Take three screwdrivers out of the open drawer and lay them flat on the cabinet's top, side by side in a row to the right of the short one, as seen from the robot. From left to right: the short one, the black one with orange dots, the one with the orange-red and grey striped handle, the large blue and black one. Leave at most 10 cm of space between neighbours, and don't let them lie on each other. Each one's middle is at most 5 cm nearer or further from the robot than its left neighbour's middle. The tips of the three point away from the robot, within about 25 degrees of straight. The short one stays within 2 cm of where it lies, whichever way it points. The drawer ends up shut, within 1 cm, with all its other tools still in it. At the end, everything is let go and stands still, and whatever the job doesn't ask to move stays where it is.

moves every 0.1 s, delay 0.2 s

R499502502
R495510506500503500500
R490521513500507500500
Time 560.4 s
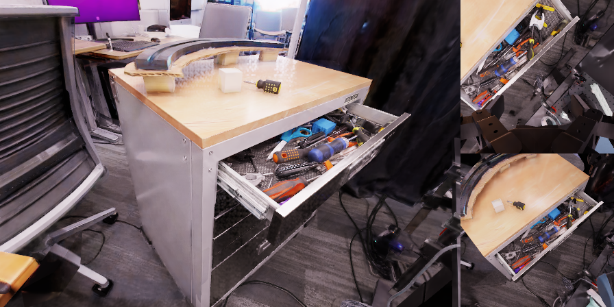C534 R600474368499600500600501497085

R484534518499512500500
R479545521499514500500
R475555521499517499500
R472564519499519499500
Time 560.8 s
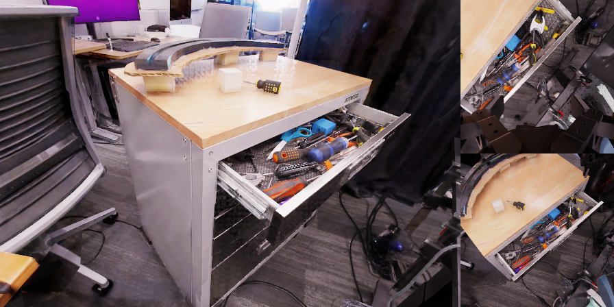C534 R596482373499600501599501488085

R471571516498521499500
R470576511498522500500
R471579504499523499500
R472580497499523499500
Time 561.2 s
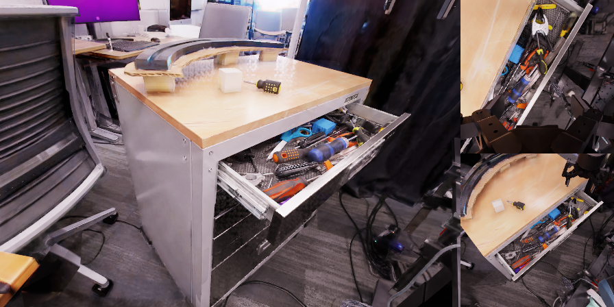C534 R586504381500600500593500464085

R476579490499523499500
R480575485498522499500
R484569481499521499500
R487562479499519499500
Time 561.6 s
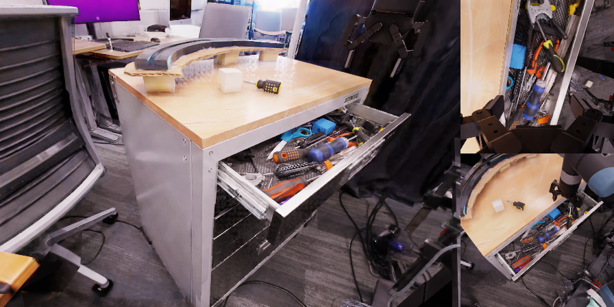C534 R576531381500600500579500439085

R491554478499517499500
R495544479499514499500
R497533482499510499500
R499521487499506500500
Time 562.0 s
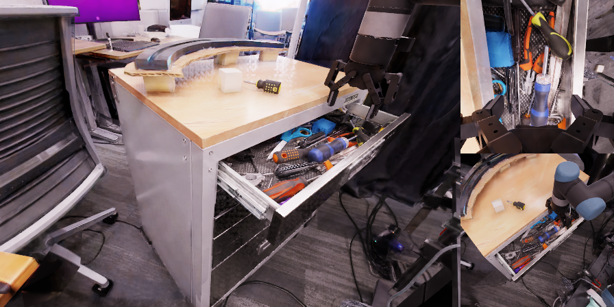C534 R571552374500600499563499422085

R500511493
R502505496
R502503497
R502503497
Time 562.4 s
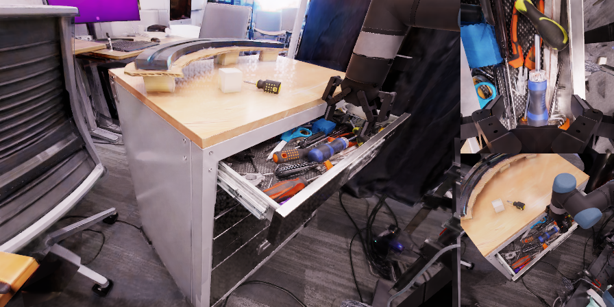C534 R570559371500600499557499418085

R501502498
R501502498
R501502498
R501501498
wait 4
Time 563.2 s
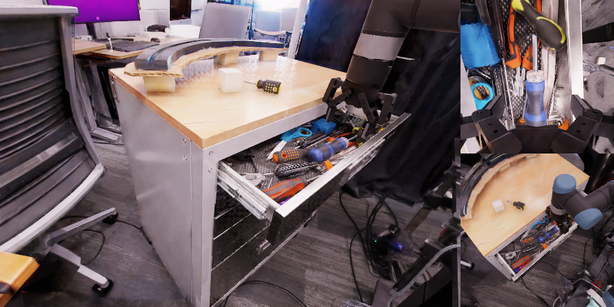C534 R571559370501600498557498418085

R499505500500500499460
R498509500500499499460
R497512501499499499460
R498510501499499500475
R498510501499500500490
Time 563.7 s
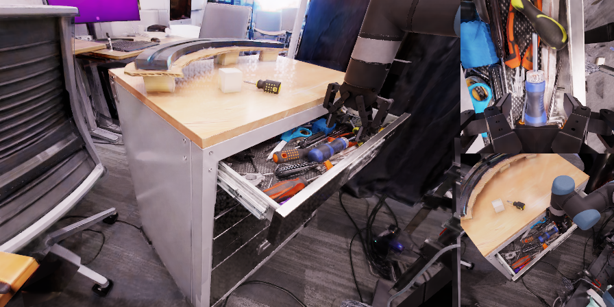C534 R570561370501600498557498418059

R498508501
R498508501
R499506500
R500506500
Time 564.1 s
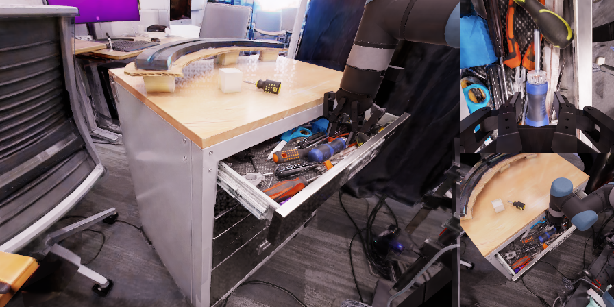C534 R569564370501600497557497418042

R500506500
R500506500
R500506500
R500505499
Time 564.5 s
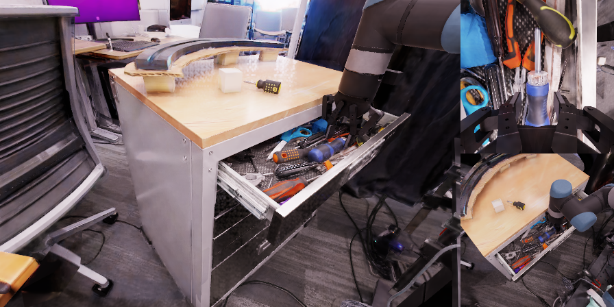C534 R569566370501600497557497418042

R500505500
R500504500
R500504500
R500504499
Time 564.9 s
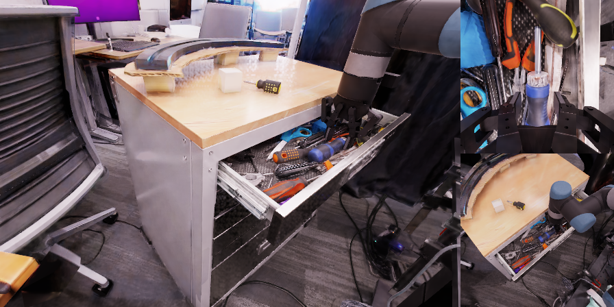C534 R569568370501600497557497418042

R500504500
R500504500
R500504500
R501504500
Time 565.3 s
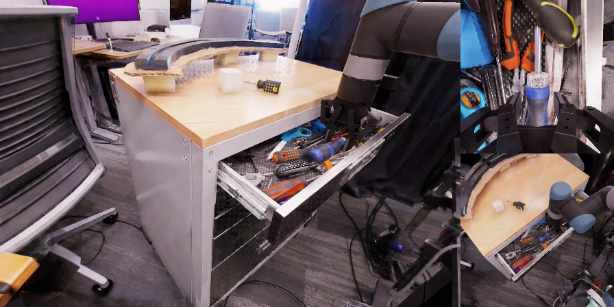C534 R569569370501600497557497418042

R501504500
R500503500
R500503500
R500503500
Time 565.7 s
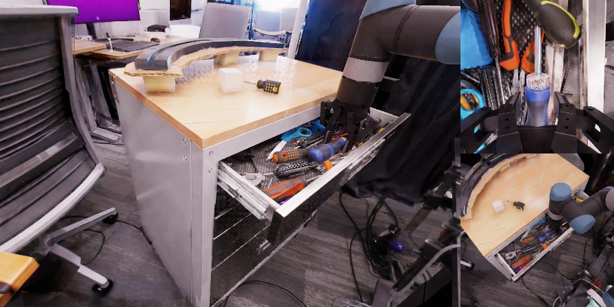C534 R569570370501600497557497418042

R500503500
R500502500
hold
hold
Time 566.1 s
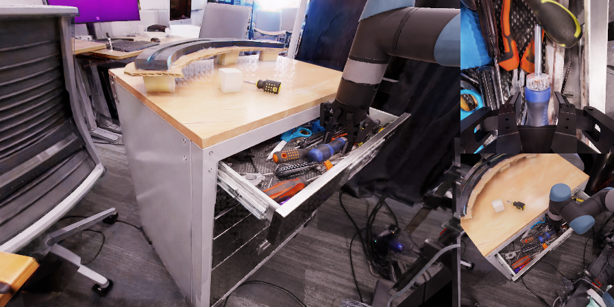C534 R569571370501600497557497418042

hold
R500501500500500499460
R500500500500500499460
R500500500500500500460
R500499501500500500468
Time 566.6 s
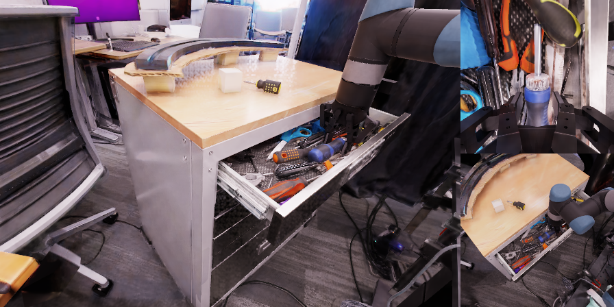C534 R569571370502600497557497418036

R500499501500500500468
R500499501500500500468
hold
hold
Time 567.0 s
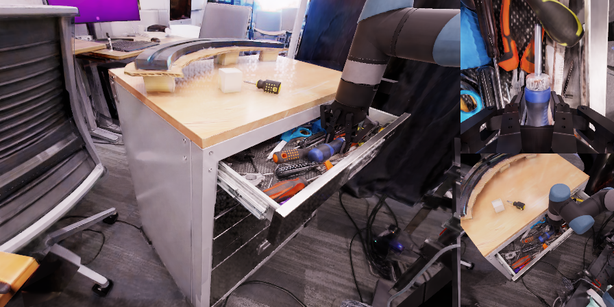C534 R569571370502600497557496418032

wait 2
R500489500
R500477500
R500464501500494500490
R499458501501488500490
R499461502501481500490
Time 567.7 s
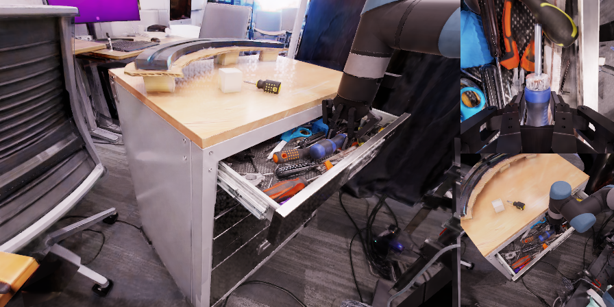C534 R570566370502600497558496418032

R499466501501480501490
R499472502500479501490
R499472503501479501490
R500474507501479500490
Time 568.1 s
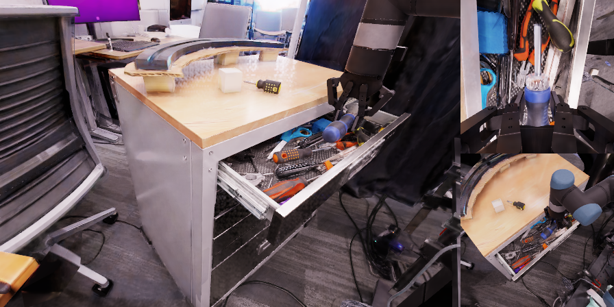C534 R570554370502600497574497433032

R501475509501479500490
R501477513500479501490
R502478514500479501490
R502479517501479501490
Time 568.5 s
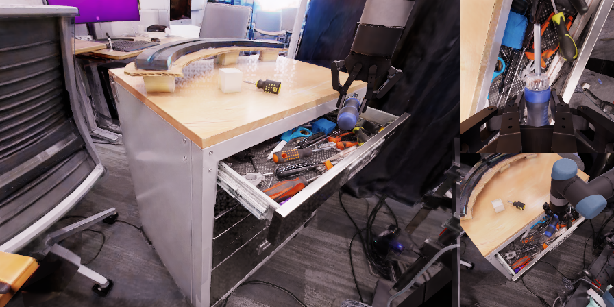C534 R570545372502600498589497454032

R503479518501479501490
R503480520501479501490
R503481521500479501490
R503482522500479501490
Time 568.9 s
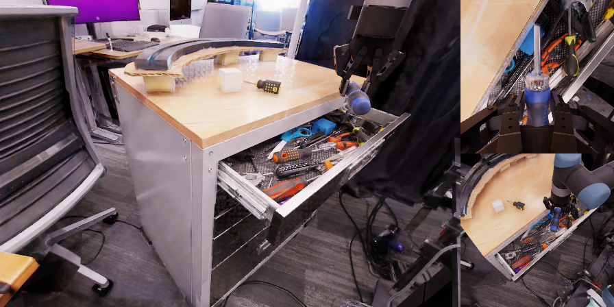C534 R571538378501600499598498479032

R503483523500479501490
R503484523500479500490
R503484523500479500490
R504484524500479500490
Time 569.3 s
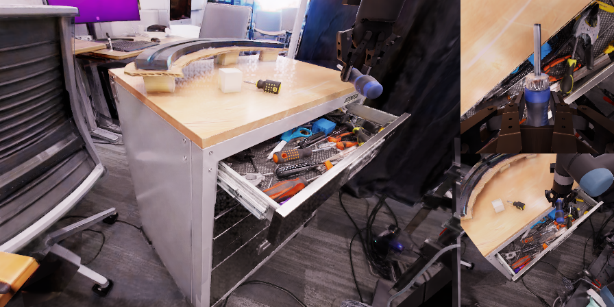C534 R572531385501600500600499506032

R504484524500479501490
R502490515500487501490
R501496507500494500490
hold
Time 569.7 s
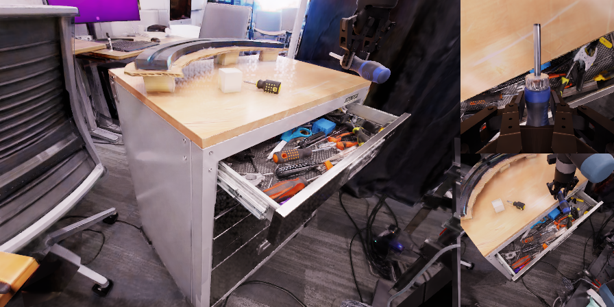C534 R574526393500600500595500531032

hold
hold
hold
R495502511500497500490
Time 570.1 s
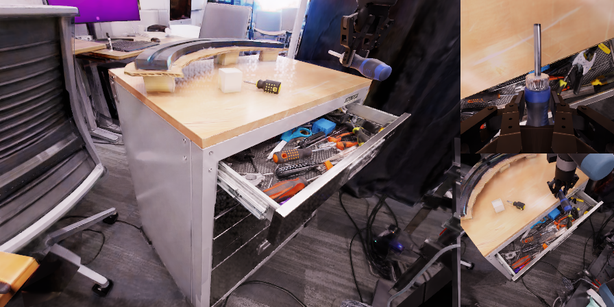C534 R574525394500600500594500534032

R484510537500489500490
R471523569500480500490
R465536588500474500490
R467542585500475500490
R478534561500482500490
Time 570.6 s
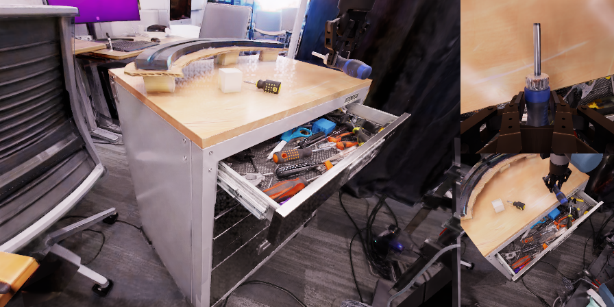C534 R567530410500600500588500548032

R490518529500491500490
R498505508
hold
hold
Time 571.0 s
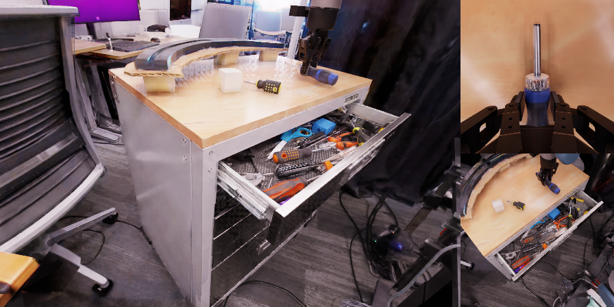C534 R560541429501600500576500565032

hold
R500501501
R500502500
R500503500
R500504500
R500504500
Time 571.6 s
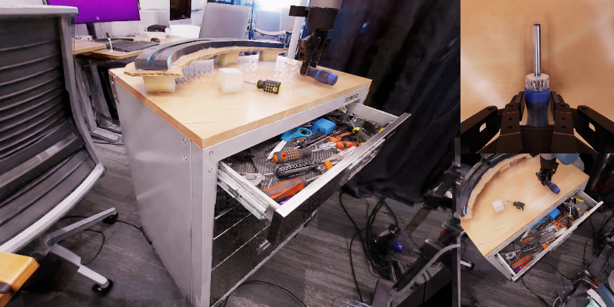C534 R560541429500600500576500565032

R501504499
R501504499
R501505498
R500504499
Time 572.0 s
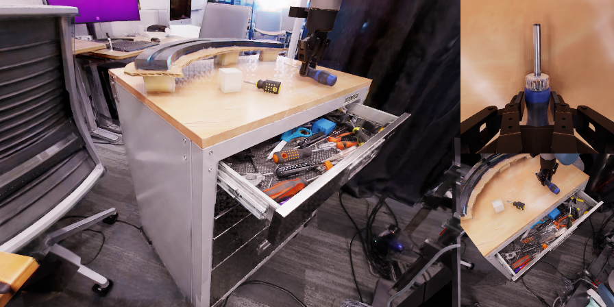C534 R560542429500600500576500565032

R500500500
R500500500
hold
hold
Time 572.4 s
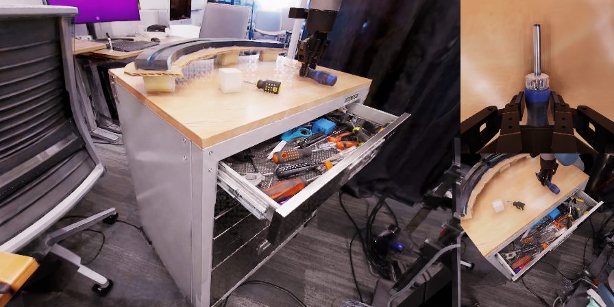C534 R560542430500600500576500565032

hold
R500501499500500500514
R500501499500500500510
R500500499500500500510
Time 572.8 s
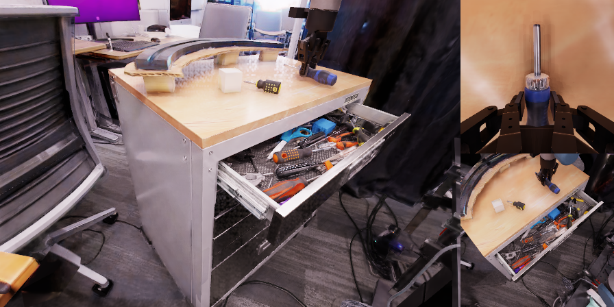C534 R560542430500600500576500565032

hold
R500487499
R500475500
R499466496500506501500
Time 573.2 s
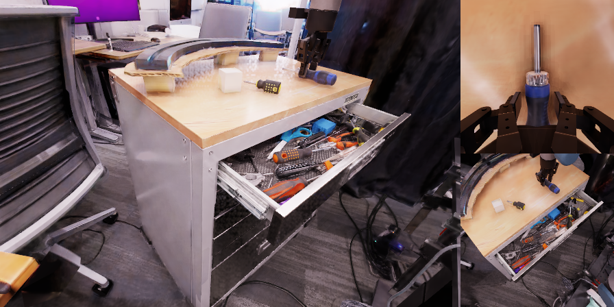C534 R560542429500600500576500565042

R498467492499513503500
R496472485498519504500
R495477483498521504500
R495481481498522504500
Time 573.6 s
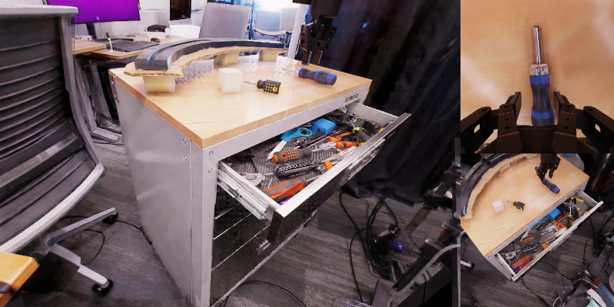C534 R560532427499600499582502557042

R495483480498522505500
R495483479499522505500
R495484479499522505500
R496483479499522505500
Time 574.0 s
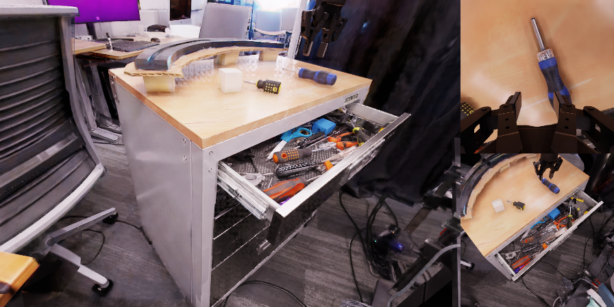C534 R558526421493600497594508533042

R495484479499521505500
R495484478500521505500
R495484479501522505500
R495484479501522505500
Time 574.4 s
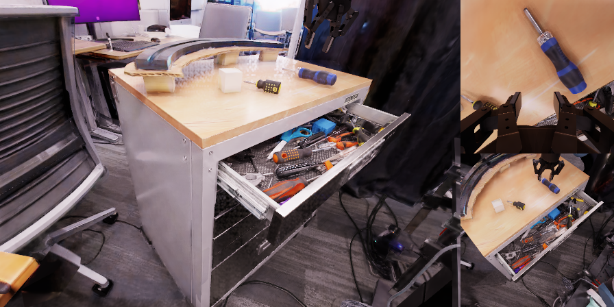C534 R556521413486599499599514506042

R495484479501522505500
R495484479501521505500
R495484479502522505500
R495484479502522505500
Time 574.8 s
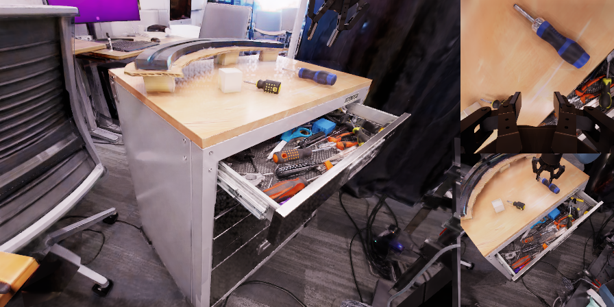C534 R554515406481598504596520479042

R495484479502522505500
R496484479503521505500
R496484479503522504500
R496484479503522504500
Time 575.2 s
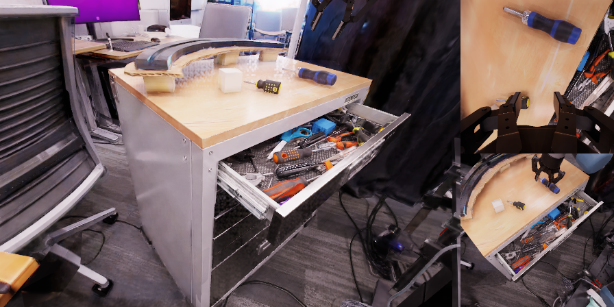C534 R553510399477597512585526454042

R496484480503522504500
R498490487503513503500
R500495494502506501500
hold
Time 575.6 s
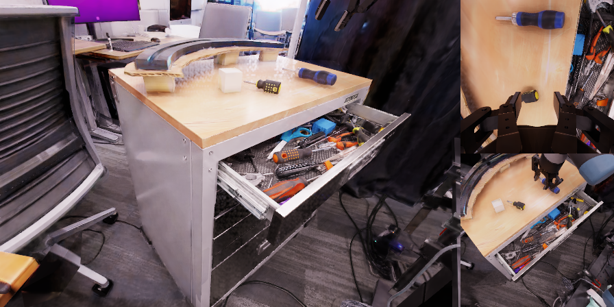C534 R551505392477595522569532435042

hold
hold
hold
hold
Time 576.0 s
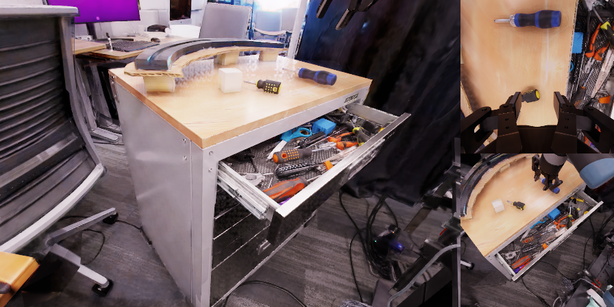C534 R551504391477595523567533433042

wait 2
R498506497500501500500
R494522490499504500500
R491546479499508499500
R489567467498512499500
R492579457499515499500
R497582449499516500500
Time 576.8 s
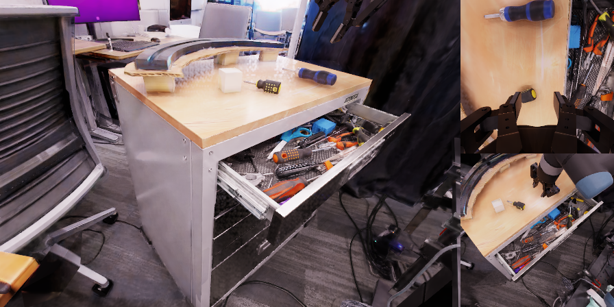C534 R549514386479595524562532429042

R504578446500516500500
R509567448500514500500
R512552457501512500500
R510533472501508500500
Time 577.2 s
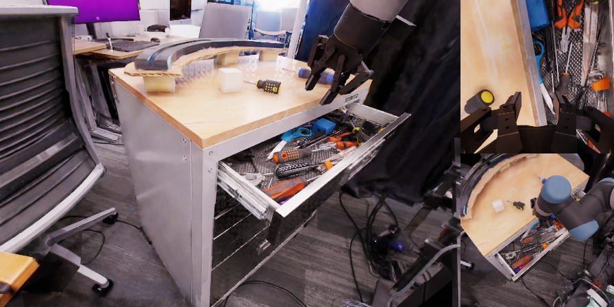C534 R548542368484595528547532418042

R505516487500504500500
R501505497
R501503499
R501502500
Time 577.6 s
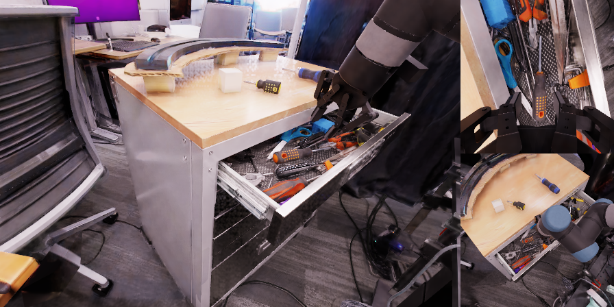C534 R551552359486594530540533414042

hold
hold
hold
hold
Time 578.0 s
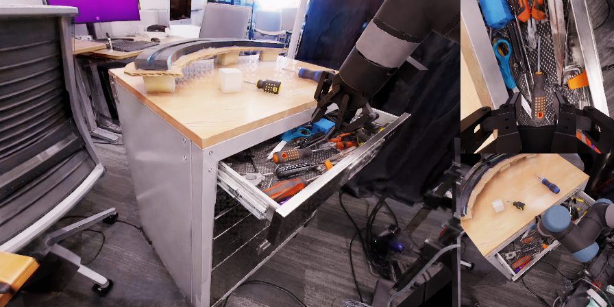C534 R551553359486595530540533414042

hold
R497516505
R493546514499500499500
R493559516498501499500
R496539510
R500512502
hold
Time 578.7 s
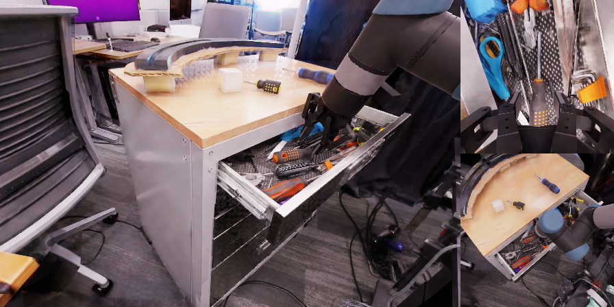C534 R549567363487595528539531414042

hold
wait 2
R500501500500500500486
R500501501500500500486
R500502501500499500488
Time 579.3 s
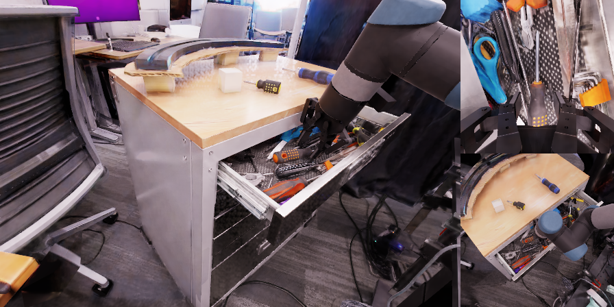C534 R549568363487595528539531413041

R500502501
R500503501
R500503501
R500504501
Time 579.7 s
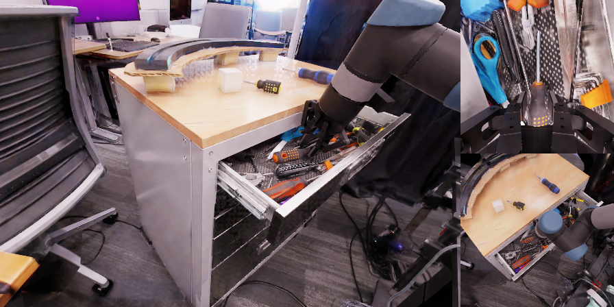C534 R549569364487595528540531414028

R500504500
R500504500
R500503500
R500504501
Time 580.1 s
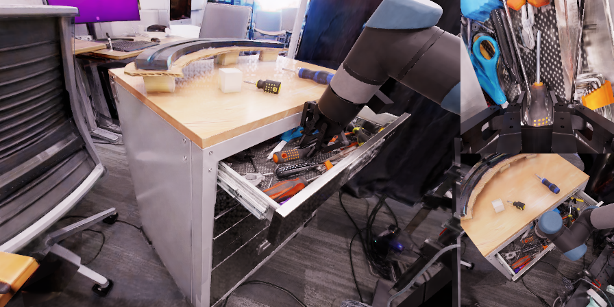C534 R549570364487595528540531414028

R500503501
R500504501
R500503500
R499504501
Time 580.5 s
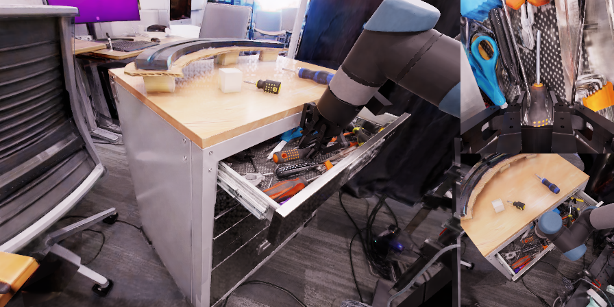C534 R549570364487595528540531414028

R500503501
R500503500
hold
hold
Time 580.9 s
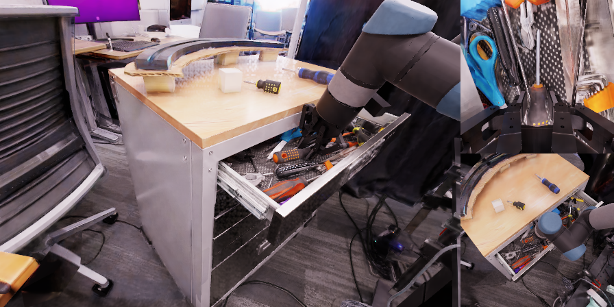C534 R549571364487595528540531414028

hold
R500501500500500500472
R500500500500500500472
R500500500500500500474
